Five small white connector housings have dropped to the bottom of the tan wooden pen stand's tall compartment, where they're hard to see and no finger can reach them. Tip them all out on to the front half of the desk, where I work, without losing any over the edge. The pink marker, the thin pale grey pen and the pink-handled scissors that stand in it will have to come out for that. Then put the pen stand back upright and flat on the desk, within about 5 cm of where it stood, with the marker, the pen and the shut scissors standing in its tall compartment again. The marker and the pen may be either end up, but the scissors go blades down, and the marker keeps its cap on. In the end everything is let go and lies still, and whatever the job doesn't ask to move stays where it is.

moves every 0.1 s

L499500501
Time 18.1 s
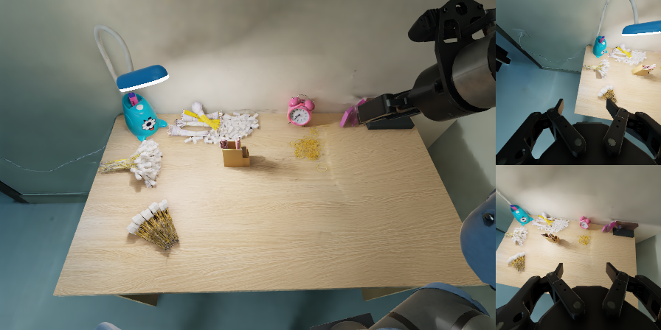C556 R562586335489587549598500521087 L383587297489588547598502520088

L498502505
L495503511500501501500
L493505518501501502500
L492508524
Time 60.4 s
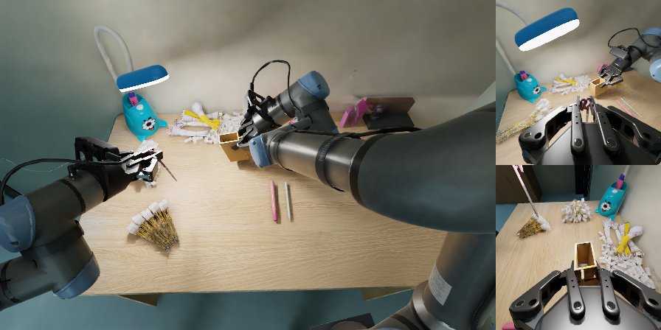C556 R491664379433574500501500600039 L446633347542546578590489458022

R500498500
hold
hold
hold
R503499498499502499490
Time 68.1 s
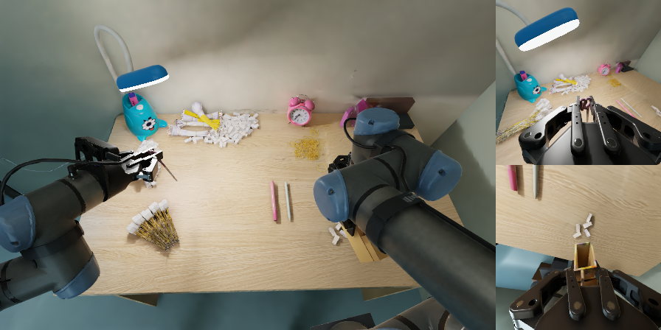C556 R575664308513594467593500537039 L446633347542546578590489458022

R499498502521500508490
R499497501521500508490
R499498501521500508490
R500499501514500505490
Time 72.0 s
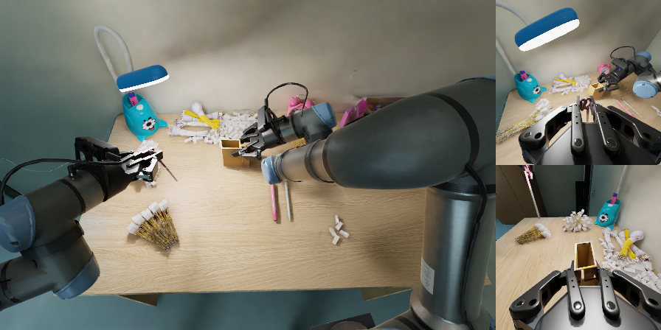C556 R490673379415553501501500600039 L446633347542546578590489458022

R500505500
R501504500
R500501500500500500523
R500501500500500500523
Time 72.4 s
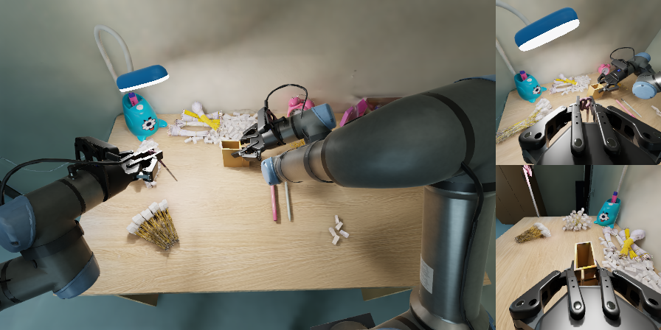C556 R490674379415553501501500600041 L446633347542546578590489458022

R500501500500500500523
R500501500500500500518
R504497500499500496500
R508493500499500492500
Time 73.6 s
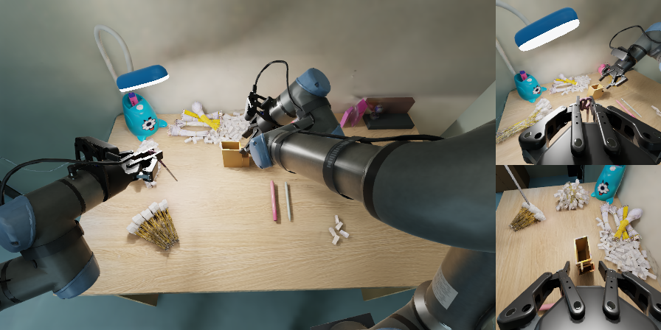C556 R499666378447585504510501600062 L446633347542546578590489458022

R510485500498505480500
R510485499499505479500
R506490500499503487500
R502495500500501495500
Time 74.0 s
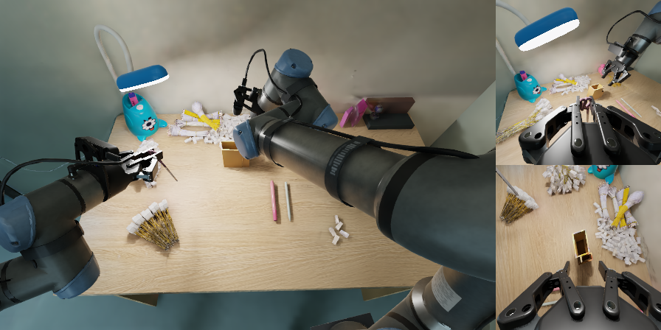C556 R501662378467594505515500599062 L446633347542546578590489458022

hold
hold
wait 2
R502501500499502499500
R505504498497505498500
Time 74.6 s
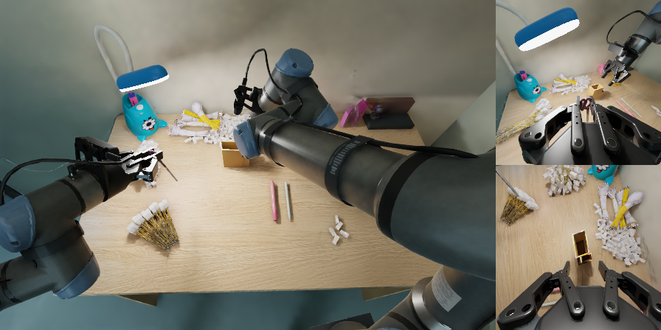C556 R502662378467594505516501599062 L446633347542546578590489458022

R509508496494510497500
R513512494492515497500
R517516492489520495500
R521519489487524493500
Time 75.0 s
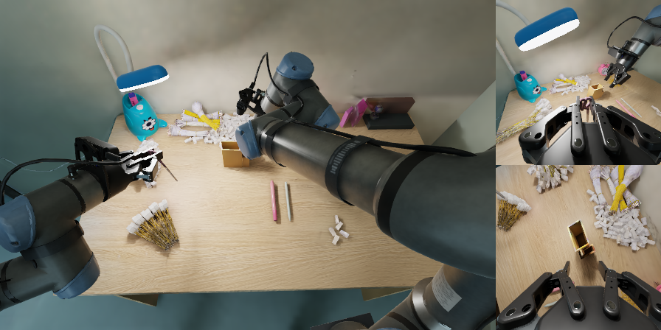C556 R506665376471596502531508595062 L446633347542546578590489458022

R524521487486527492500
R526521486486529491500
R528523483486531490500
R529522482485532489500
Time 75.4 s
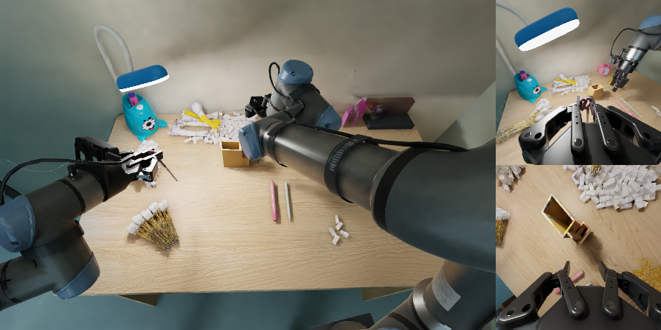C556 R516674370482598492568518571062 L446633347542546578590489458022

R530521481486533488500
R529519481487532487500
R527517481489530487500
R526515481490528487500
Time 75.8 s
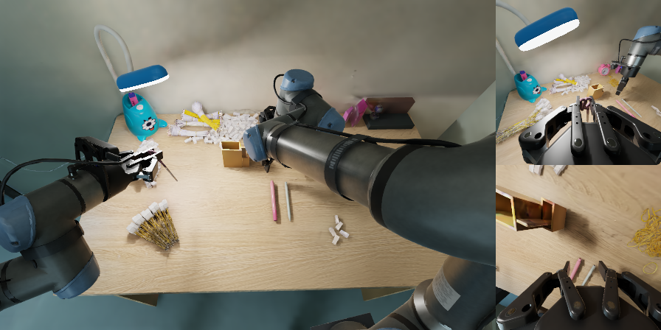C556 R526680364492598482592514536062 L446633347542546578590489458022

R524513482491526488500
R521511484492523488500
R517509487494518490500
R512507490496513493500
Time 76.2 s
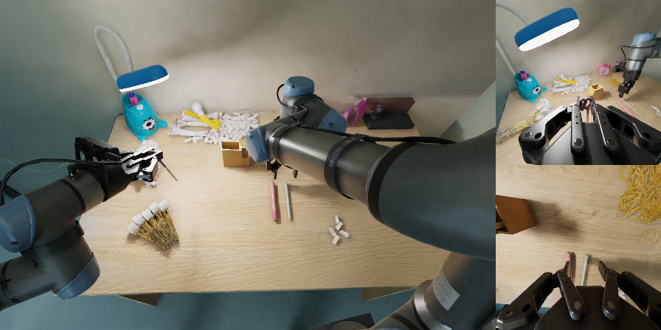C556 R534684358500597474600502509062 L446633347542546578590489458022

R507504494498508496500
R504502497499504498500
hold
hold
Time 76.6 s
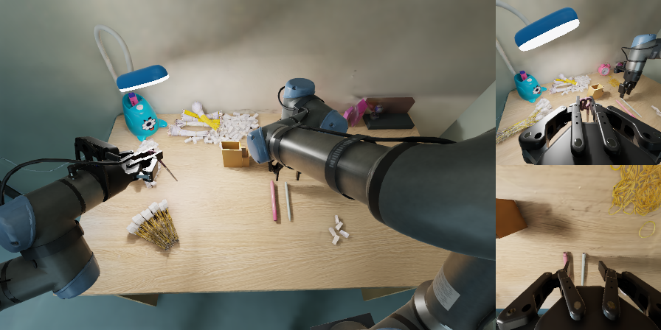C556 R535685357501596473600500504062 L446633347542546578590489458022

hold
hold
R500505499500500500467
R500509499500501500467
R500512499500501500468
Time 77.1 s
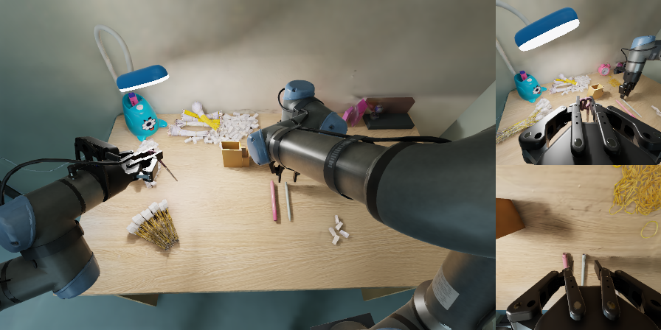C556 R535686357501596473600500504037 L446633347542546578590489458022

R500511499500501500484
R500511498
R500511498
R500508499
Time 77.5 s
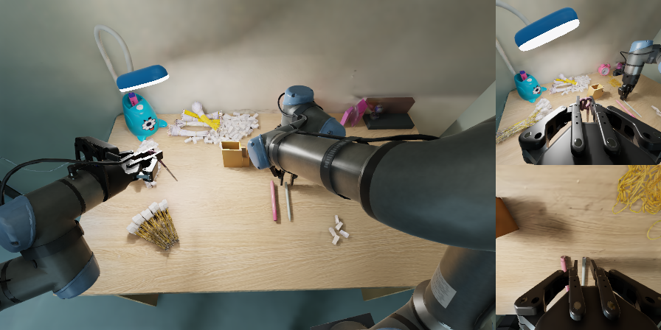C556 R535690357501596473600500503029 L446633347542546578590489458022

R500506499
R500505499500501500500
R500505499
R500504500
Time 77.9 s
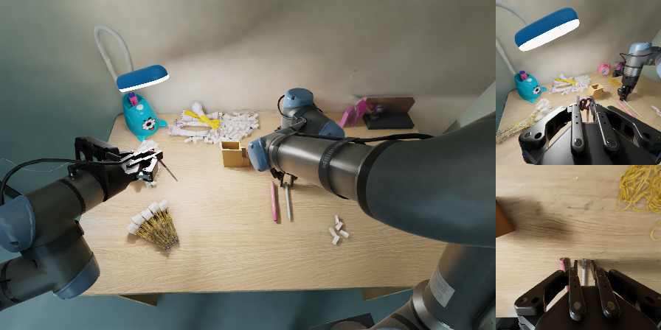C556 R535692356501596473600500502029 L446633347542546578590489458022

R500502500500500500471
R500501500500500500471
R500501499500500500471
R500501499500500500488
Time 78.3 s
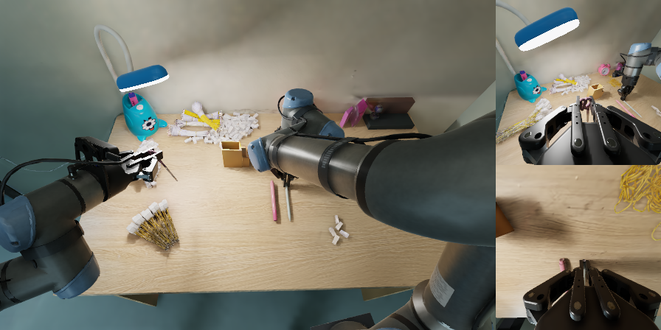C556 R535692356501596473600500502008 L446633347542546578590489458022

R500500500500500500492
R500500500500500500492
R500496500500500500492
R500492500
R500489500
R499487501
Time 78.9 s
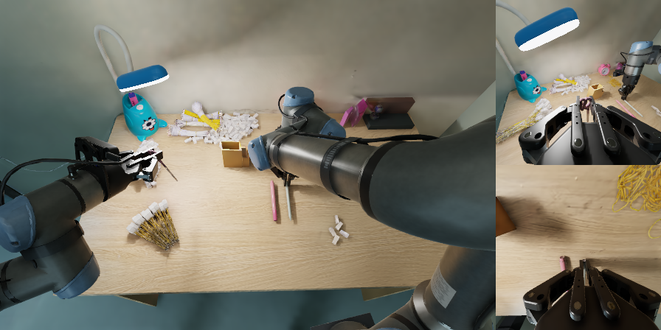C556 R536691356501596472600499502008 L446633347542546578590489458022

R499487501
R499487501
R499492501
R499496501
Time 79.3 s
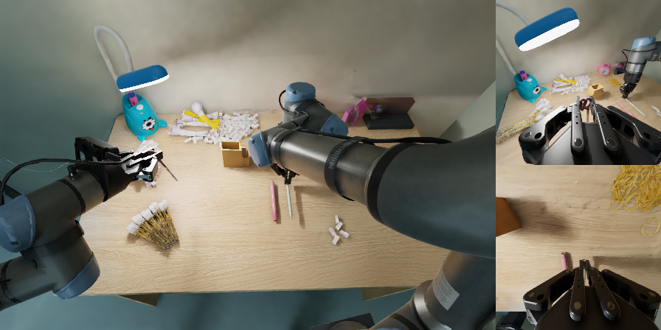C556 R536687356501596473600499502008 L446633347542546578590489458022

R499498501
R499498501
hold
hold
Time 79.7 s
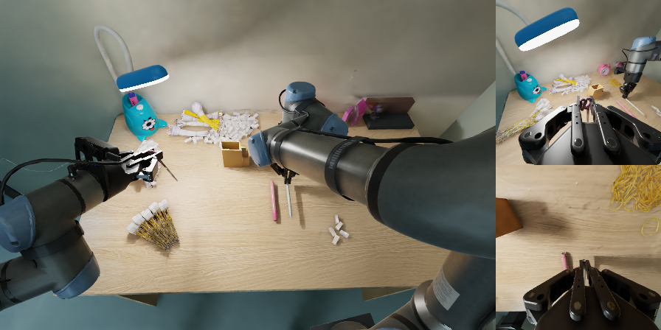C556 R535686356501596473600500502008 L446633347542546578590489458022

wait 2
R497498503502499500492
R490491512509497500492
R478479526518494500492
R466465536528492500492
R455450542534491501492
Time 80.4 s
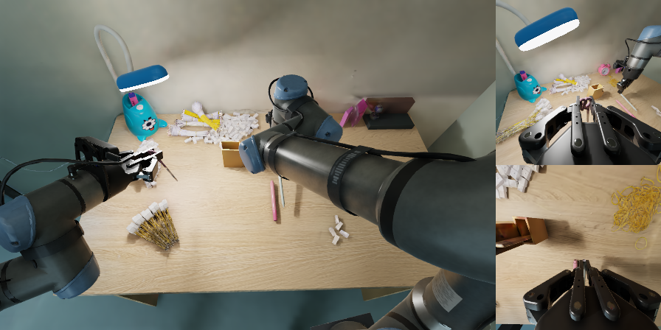C556 R526677366501600497600499509008 L446633347542546578590489458022

R447434541539492503492
R443420536541494506492
R444412527540496509492
R450411517536497512492
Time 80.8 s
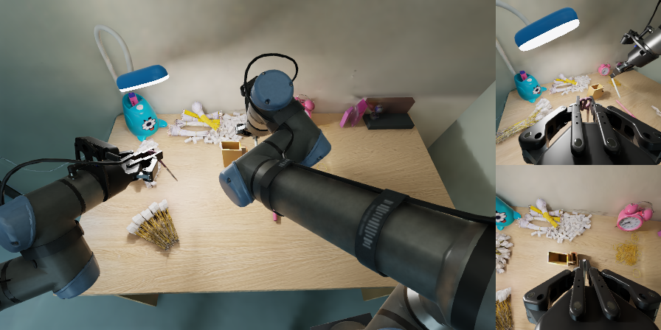C556 R508653377494591541599500516008 L446633347542546578590489458022

R460418507530499512492
R472434500523500511492
R484457498514501507492
R493482499506500504492
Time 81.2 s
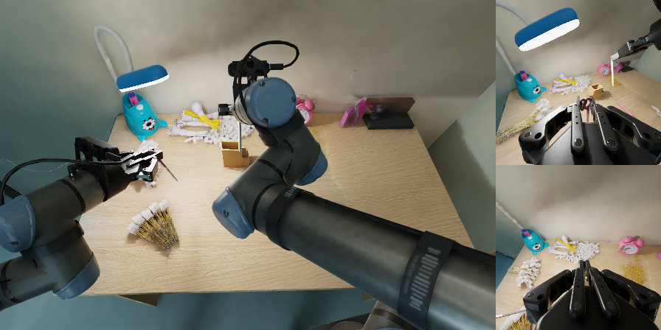C556 R496626379481572567598509518008 L446633347542546578590489458022

R499496500
hold
R501502500
R501502500
R501502500
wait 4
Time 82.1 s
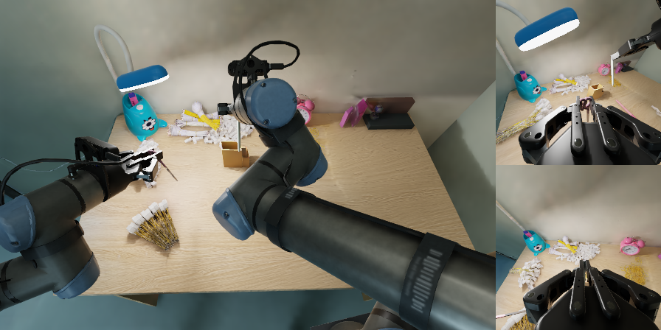C556 R496626379480571567598510518008 L446633347542546578590489458022

hold
R499504501507501501492
R498508502514501502492
R497512502520502503492
R497511502520501503492
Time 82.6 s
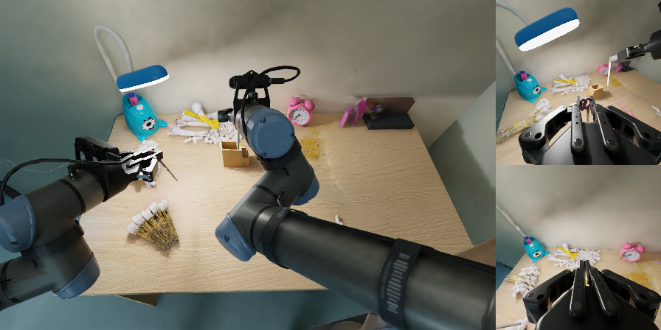C556 R496628380480560577598509518008 L446633347542546578590489458022

R496511501519502503492
R496511501519501503492
R496511502519502503492
R497512502520502503492
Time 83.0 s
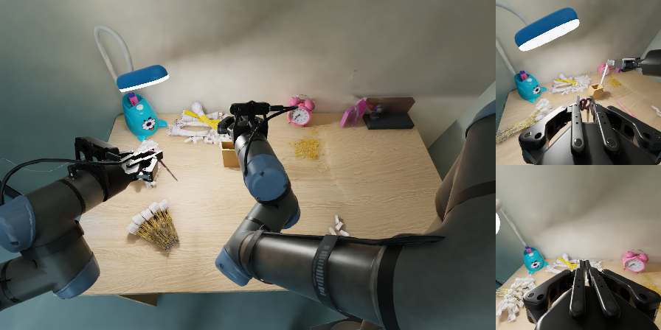C556 R495632380480539590598509518008 L446633347542546578590489458022

R497513501512501502492
R498515500505500501492
R499514500
R499515500
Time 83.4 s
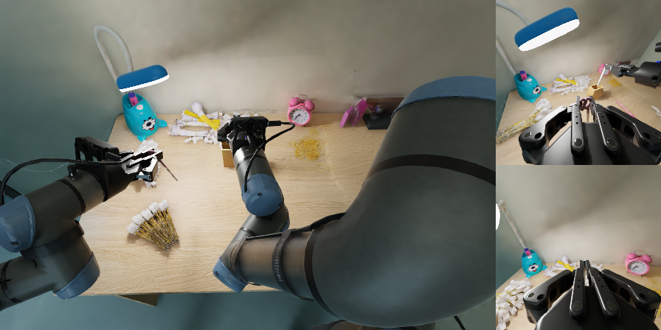C556 R494638381480528594598509518008 L446633347542546578590489458022

R500515500
R500516500
R500515500
R499515500
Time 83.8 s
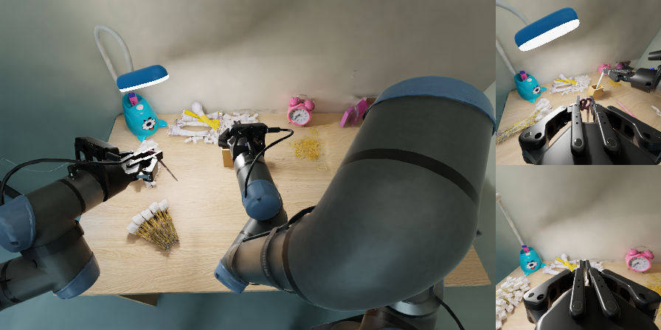C556 R494643381480528594598509518008 L446633347542546578590489458022

R499515500
R499516500
R499515501
R499515501
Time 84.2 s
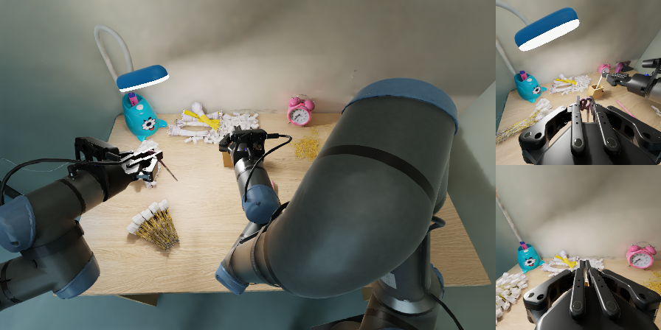C556 R494648381480529594598509518008 L446633347542546578590489458022

R499514501
R499515500
R499514500
R499515500
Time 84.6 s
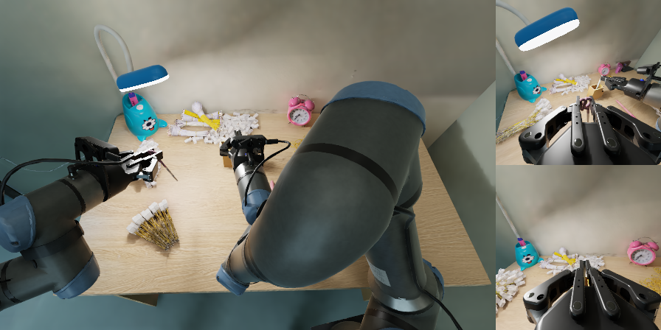C556 R494654381480529594598509518008 L446633347542546578590489458022

R499514501
R499515501
R499511501
R499509500
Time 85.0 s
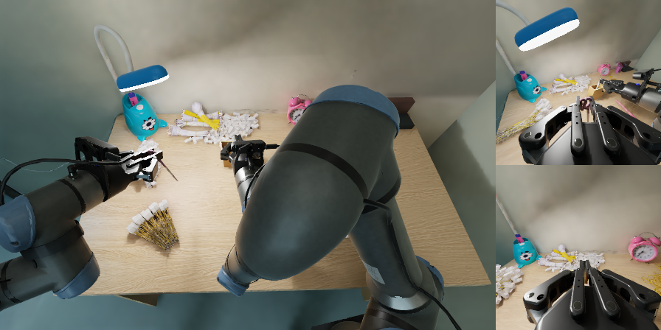C556 R494659381480529594598509518008 L446633347542546578590489458022

R499504500
R499503500
R498500501500500500522
R498500501500500500522
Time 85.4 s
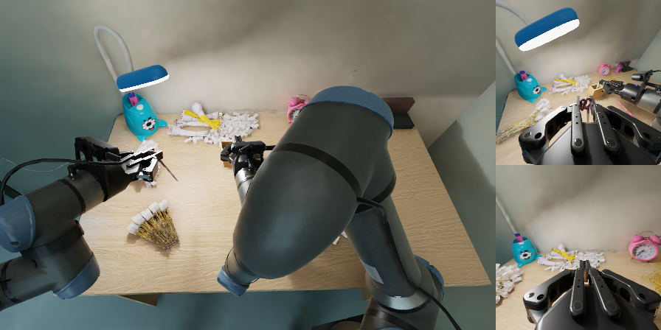C556 R494660381480529594598509518013 L446633347542546578590489458022

R499500501500500500522
R499500500500500500512
R500495496494499499520
R500492493488499498520
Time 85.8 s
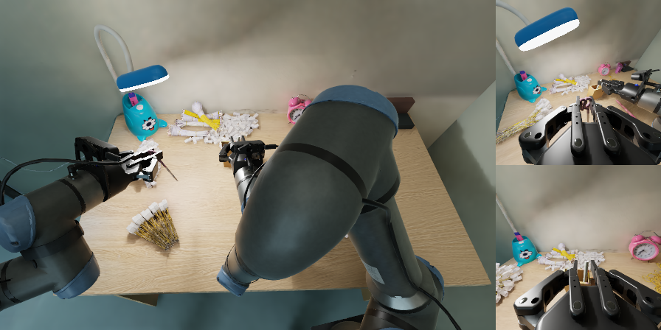C556 R494660380480533592598509518035 L446633347542546578590489458022

R502488489484498498520
R502488490484499498509
R505489489482498497500
R506490490480498496500
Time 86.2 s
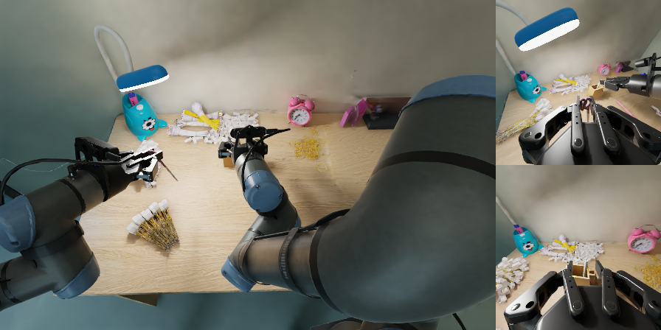C556 R495656377480553583598509518049 L446633347542546578590489458022

R508490490478498496500
R507489491478498497500
R507489491478498497500
R507490490478498497500
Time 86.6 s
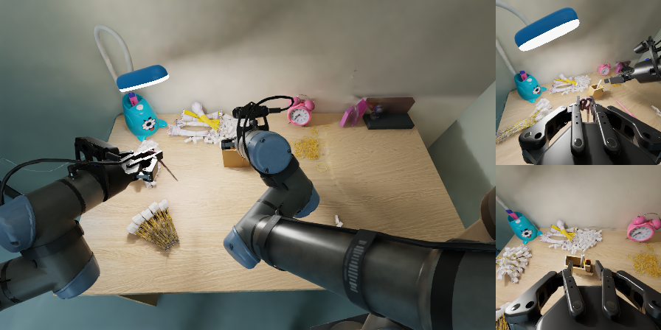C556 R498653373481574564598509519049 L446633347542546578590489458022

R507490490478499496500
R507489490478499496500
R505493494486499498500
R502496498494499500500
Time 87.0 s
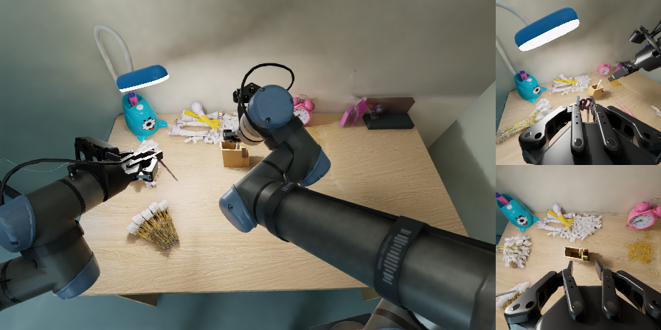C556 R500649370483588545598509518049 L446633347542546578590489458022

hold
hold
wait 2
R503506499498500499500
R509520498491500496500
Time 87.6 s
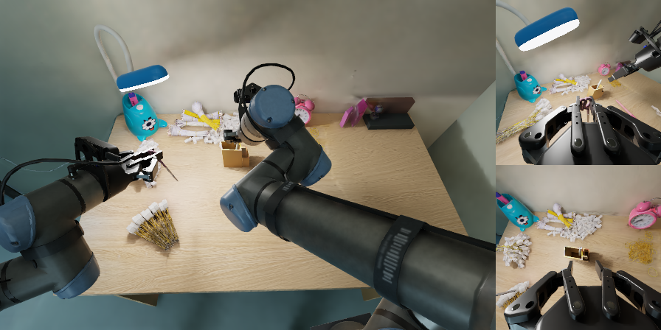C556 R500650370483588545598509518049 L446633347542546578590489458022

R518539495482501492500
R527553491474502490500
R535561484469504490500
R540559478466505492500
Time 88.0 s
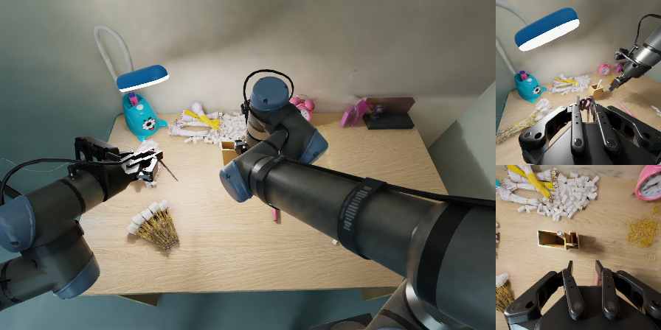C556 R510670366496599513599502513049 L446633347542546578590489458022

R539552474465506494500
R535541474468507496500
R527529477474507497500
R517517485484505498500
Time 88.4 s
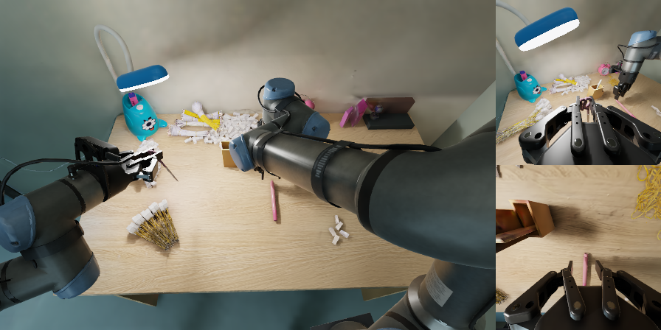C556 R522684357501597476600500505049 L446633347542546578590489458022

R507507493493502499500
R501502498
R500500500
hold
hold
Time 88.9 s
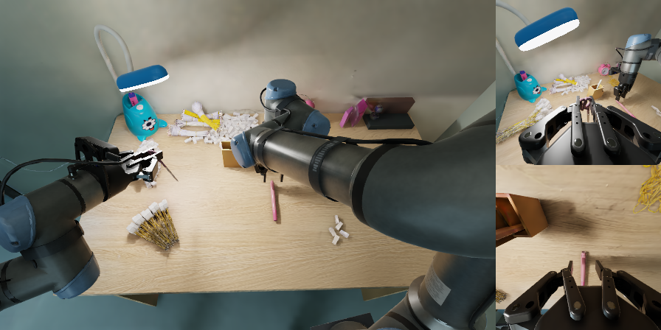C556 R523685356501596473600500503049 L446633347542546578590489458022

R500505500500500500485
R500510499500500500485
R500510499500500500486
R500510499
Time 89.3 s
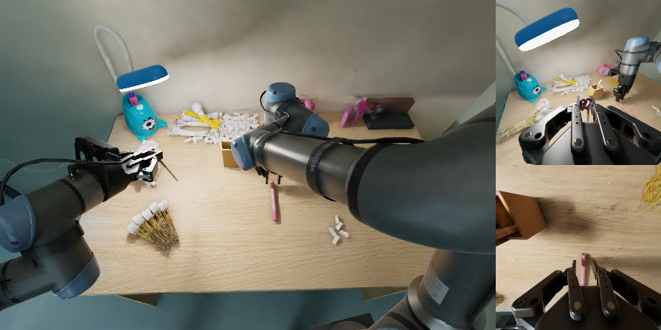C556 R523687356501596473600500503035 L446633347542546578590489458022

R500509499
R500511499
R500507499
R500506499
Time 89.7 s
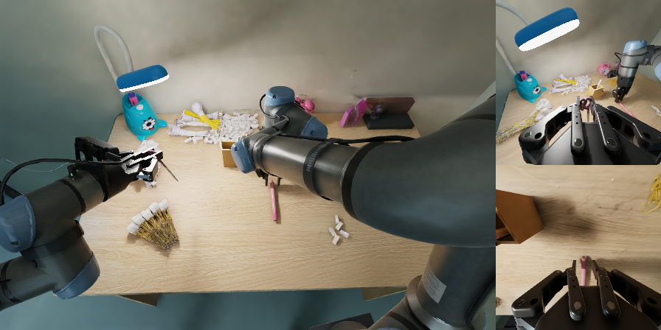C556 R523690356501596473600500503035 L446633347542546578590489458022

R500506499
R500506499
R500504499
R500502499500500500465
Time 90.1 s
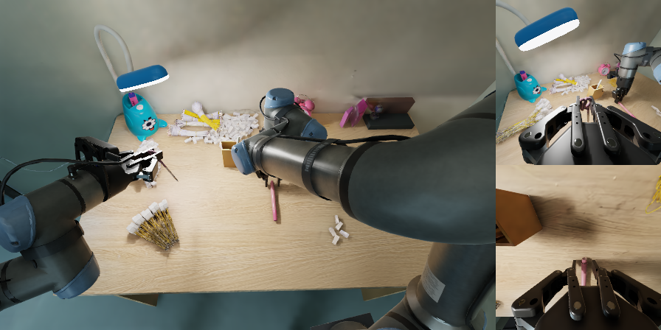C556 R524692356501596473600500503035 L446633347542546578590489458022

R500501499500500500465
R500501500500500500465
R500501499500500500481
R500501499500500500488
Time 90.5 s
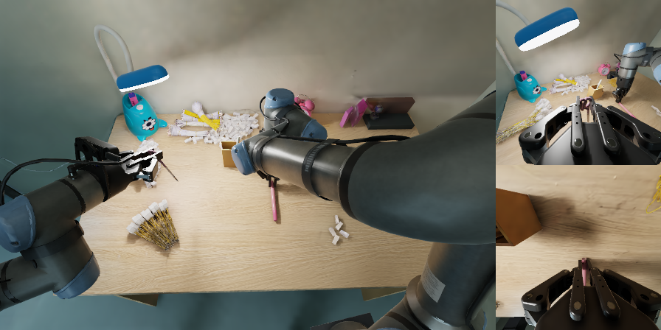C556 R524692356501596473600500503012 L446633347542546578590489458022

R500501500500500500488
R500496500499500500488
R500492499
R500489500
R500488501
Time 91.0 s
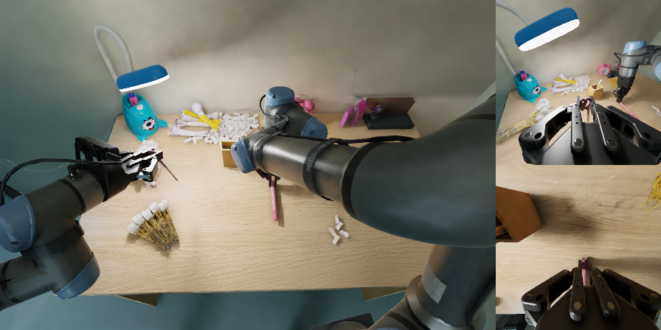C556 R524690356502596472600499504012 L446633347542546578590489458022

R499488501
R500487501
R500491501
R500495501
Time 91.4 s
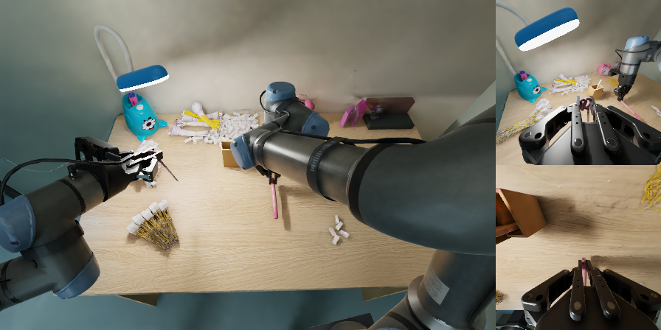C556 R523686356501596472600499504012 L446633347542546578590489458022

hold
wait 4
R498497504503499500490
R491491512510497500490
R482480523520493500490
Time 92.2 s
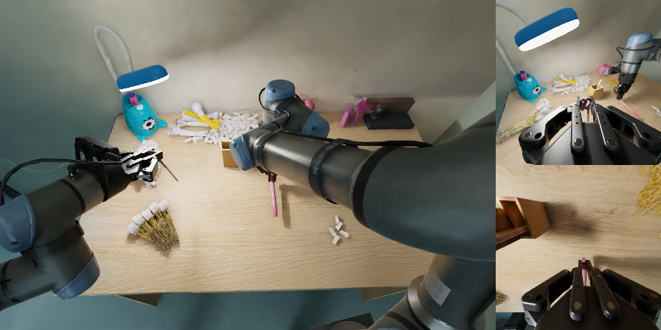C556 R522684359502598479600500506012 L446633347542546578590489458022

R472466531528491500490
R464450537535490501490
R458435538540492504490
R455421534542494506490
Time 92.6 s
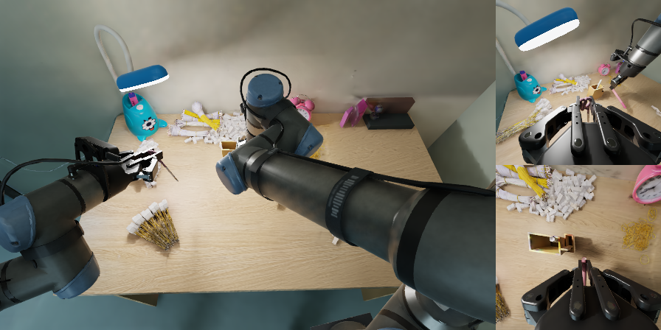C556 R509665372498597524599498516012 L446633347542546578590489458022

R457412525541496509490
R462411515537498510490
R472419506531500511490
R480434501524501510490
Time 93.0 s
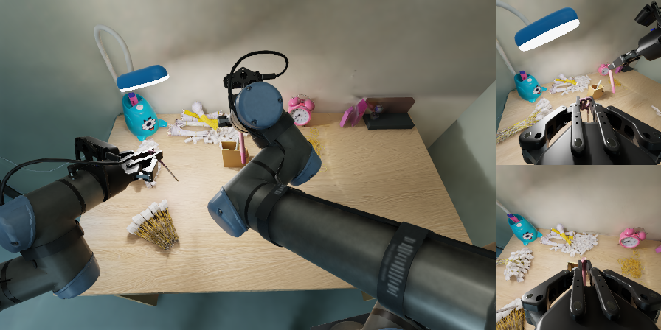C556 R496634377486576563598503518012 L446633347542546578590489458022

R489458499515501507490
R495482498506500504490
R499497499
hold
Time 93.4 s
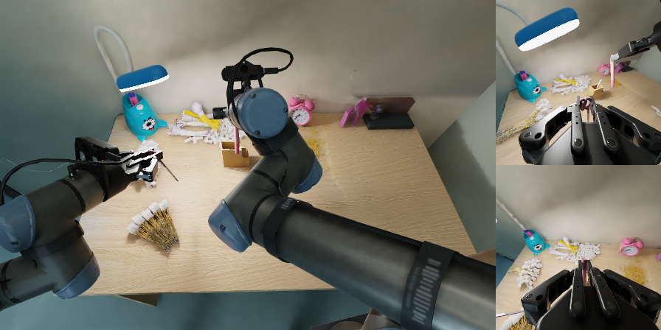C556 R494626377482569570598507518012 L446633347542546578590489458022

hold
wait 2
R499505501507500500490
R498509502514501501490
R497512501520501501490
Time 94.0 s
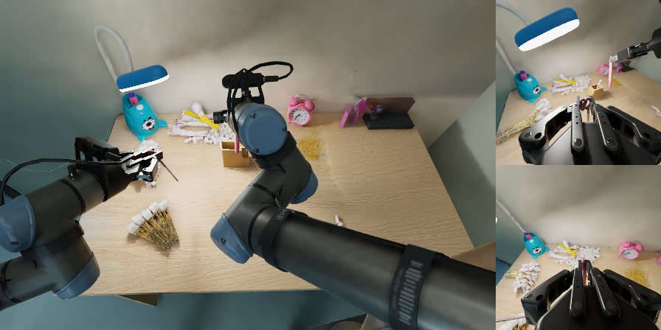C556 R494628377482564575598506518012 L446633347542546578590489458022

R497511501520501501490
R496511501519500501490
R496512501519500501490
R496512501519500501490
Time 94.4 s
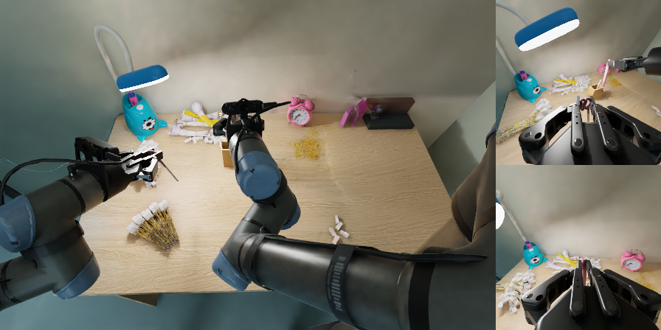C556 R493632378482540590598503519012 L446633347542546578590489458022

R497512501519501501490
R498513501512501500490
R499516500505500500490
R500516499
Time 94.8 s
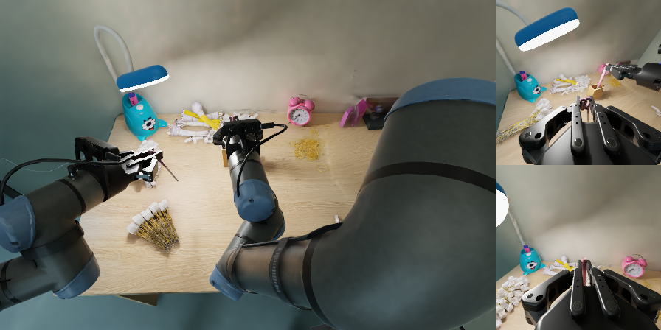C556 R492637378482527595598501518012 L446633347542546578590489458022

R500516499
R501516499
R501516500
R501516500
